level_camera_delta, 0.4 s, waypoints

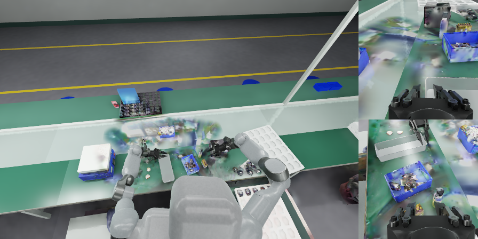R 256 1181 604, -61 79 5, 8 0 100, 41. L -86 1300 650, 81 55 21, 25 0 -97, 29. Camera 1332, 2 78 63, 100 -2 0

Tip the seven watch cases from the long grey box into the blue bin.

R500500500500500500501 L496429484500500499501
